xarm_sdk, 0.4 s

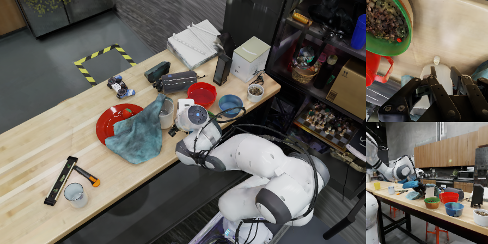R 439 -65 76, 47 -17 -87, -1 98 -20, 32. Camera -121 493 1246, 39 -42 -82, -73 -69 0
arm.set_servo_cartesian([438.7, -65.3, 75.9, -167.2, 27.3, -173.5])
arm.set_gripper_position(309)

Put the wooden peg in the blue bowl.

arm.set_servo_cartesian([449.4, -72.6, 57.2, -173.2, 27.4, -179.0])
arm.set_gripper_position(253)
